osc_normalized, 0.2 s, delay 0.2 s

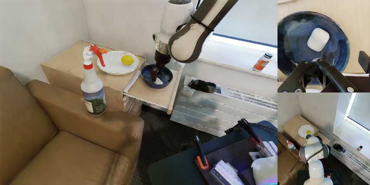R 541 117 67, 17 -3 -99, -62 77 -13, 61. Camera 62 417 484, 66 -28 -70, -33 -94 7

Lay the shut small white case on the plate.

[0.023, -0.060, -0.008, 0.048, -0.010, -0.081, -0.61]
